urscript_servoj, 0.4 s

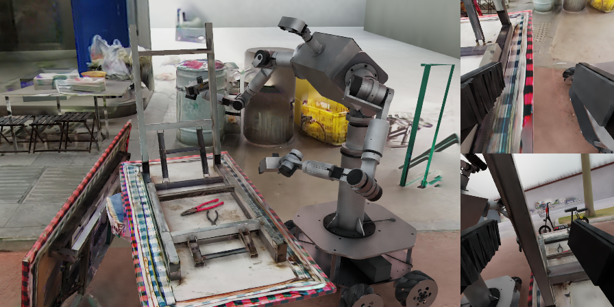R joints 148 -47 -28 -62 115 125 -57, 349 -448 956, 7 99 11, 97 -4 -24, 72. L joints 22 49 -37 -100 104 -32 -130, 227 52 702, -5 -85 -53, -99 11 -8, 72. Camera 1001 1674 1430, -32 -88 -34, -94 35 0
servoj([2.5810, -0.8278, -0.4897, -1.0818, 2.0072, 2.1794, -0.9906]) # right
rq_move(0) # right
servoj([0.3788, 0.8480, -0.6445, -1.7446, 1.8141, -0.5556, -2.2761]) # left
rq_move(0) # left

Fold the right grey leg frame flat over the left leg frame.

servoj([2.6289, -1.0976, -0.4895, -0.8540, 2.1912, 2.2136, -1.2493]) # right
servoj([0.3791, 0.8480, -0.6442, -1.7446, 1.8153, -0.5554, -2.2797]) # left
